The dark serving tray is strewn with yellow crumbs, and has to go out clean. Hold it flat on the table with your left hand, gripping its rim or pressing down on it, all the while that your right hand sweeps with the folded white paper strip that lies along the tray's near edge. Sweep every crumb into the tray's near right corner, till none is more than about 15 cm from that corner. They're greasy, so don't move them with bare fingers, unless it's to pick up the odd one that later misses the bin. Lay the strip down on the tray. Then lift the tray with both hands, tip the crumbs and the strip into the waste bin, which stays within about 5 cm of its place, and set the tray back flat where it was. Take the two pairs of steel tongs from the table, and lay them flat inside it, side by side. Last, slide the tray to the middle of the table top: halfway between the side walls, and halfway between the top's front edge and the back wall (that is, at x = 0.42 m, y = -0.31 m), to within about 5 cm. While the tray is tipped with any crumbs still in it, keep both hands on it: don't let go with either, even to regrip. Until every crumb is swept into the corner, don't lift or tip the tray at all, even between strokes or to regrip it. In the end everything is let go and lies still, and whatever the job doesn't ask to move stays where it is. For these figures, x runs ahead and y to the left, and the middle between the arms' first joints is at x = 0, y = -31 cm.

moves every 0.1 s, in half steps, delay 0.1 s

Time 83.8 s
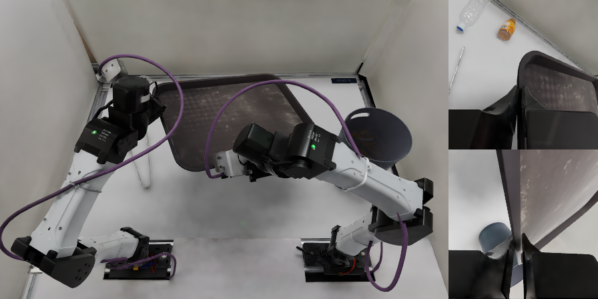C559 R524656342480583552481445581007 L449641376491543590579448533008

R518534511530520460494 L513564523507520492494
R519526518532518464494 L515548524508518494494
R524530520535518465494 L521546528509518496494
R528536523535518465494 L527546530511518495494
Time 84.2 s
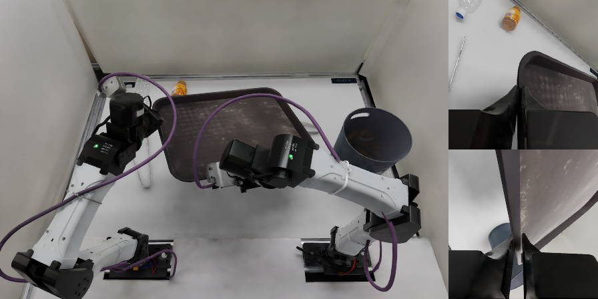C559 R520663337485586549482449584007 L446653375495547588578447533008

R530548522536518462494 L528562529511520495494
R531534525536514464494 L526544528511518495494
R533536529536514464494 L530542528514520496494
R537540529539514465494 L535542530515520495494
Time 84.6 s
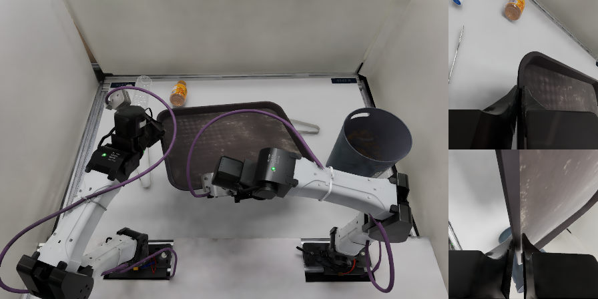C559 R519673334489588547485452587007 L447666375499549587578446531007

R540552526538514463494 L540558530515522493494
R542538529538512463494 L537538529515520495494
R543536533538512463494 L540536530515520495494
R548538533540512462494 L543538531515520495494
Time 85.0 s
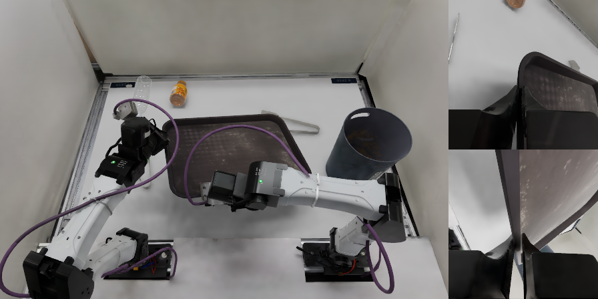C559 R518683331493589545489454588007 L448678375503551586578445529007

R553552531539512460494 L549554531515524493494
R553538535539510460494 L546540530515522493494
R557538538539510460494 L551540534515522493494
R561540538539510460494 L555542534515522493494
